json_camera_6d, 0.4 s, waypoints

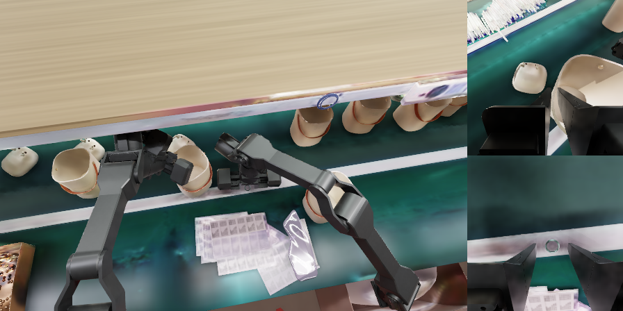R 45 100 861, 0 47 88, 100 -6 3, 42. L -173 1 760, 31 -18 93, 89 41 -22, 6. Camera 822, 0 -47 -88
{"right": {"position": [0.045, 0.100, 0.861], "rotation": [-0.063, -0.883, 0.465, 0.998, -0.057, 0.028], "gripper": 0.042}, "left": {"position": [-0.173, 0.001, 0.760], "rotation": [0.346, -0.895, -0.283, 0.886, 0.410, -0.216], "gripper": 0.006}}

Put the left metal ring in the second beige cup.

{"right": {"position": [0.045, 0.103, 0.867], "rotation": [-0.064, -0.881, 0.468, 0.998, -0.059, 0.025], "gripper": 0.042}, "left": {"position": [-0.173, 0.001, 0.760], "rotation": [0.345, -0.895, -0.283, 0.886, 0.410, -0.217], "gripper": 0.000}}
